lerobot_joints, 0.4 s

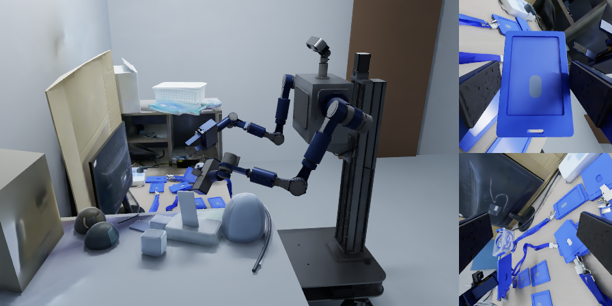R joints -82 94 98 -105 39 61 19, 607 -170 187, 78 48 -39, -6 -56 -82, 86. L joints -116 -85 114 -79 -68 55 8, 585 88 140, 34 -86 -38, -48 -51 71, 67. Camera 614 1772 869, -10 -93 -34, -99 11 0
{"right_j1.pos": -82.1, "right_j2.pos": 94.0, "right_j3.pos": 98.4, "right_j4.pos": -104.7, "right_j5.pos": 39.3, "right_j6.pos": 60.5, "right_j7.pos": 18.6, "right_grip.pos": 100, "left_j1.pos": -115.6, "left_j2.pos": -85.1, "left_j3.pos": 113.7, "left_j4.pos": -78.7, "left_j5.pos": -67.7, "left_j6.pos": 55.5, "left_j7.pos": 8.1, "left_grip.pos": 78}

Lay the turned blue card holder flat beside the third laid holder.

{"right_j1.pos": -78.4, "right_j2.pos": 90.8, "right_j3.pos": 94.1, "right_j4.pos": -114.0, "right_j5.pos": 21.5, "right_j6.pos": 72.6, "right_j7.pos": 19.5, "right_grip.pos": 100, "left_j1.pos": -117.7, "left_j2.pos": -77.5, "left_j3.pos": 116.5, "left_j4.pos": -79.9, "left_j5.pos": -69.9, "left_j6.pos": 65.7, "left_j7.pos": 25.8, "left_grip.pos": 65}
